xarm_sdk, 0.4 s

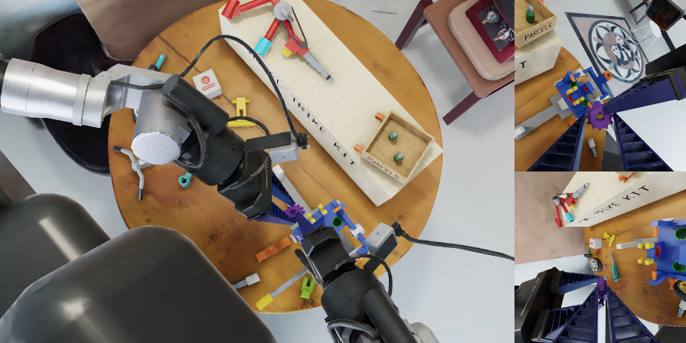R 282 -11 250, 27 75 -60, -10 -60 -79, 13. L 279 10 246, 25 -76 -60, -58 -61 54, 38. Camera 166 -33 1312, 11 12 -99, 74 -67 0
right.set_servo_cartesian([282.0, -11.2, 249.8, -127.2, -4.7, -15.9])
right.set_gripper_position(107)
left.set_servo_cartesian([278.5, 9.7, 246.0, 138.0, -36.6, -15.3])
left.set_gripper_position(309)

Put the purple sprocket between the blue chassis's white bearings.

right.set_servo_cartesian([282.2, -11.2, 249.8, -127.1, -4.8, -15.9])
right.set_gripper_position(0)
left.set_servo_cartesian([275.2, 18.5, 255.2, 138.0, -36.6, -15.3])
left.set_gripper_position(428)
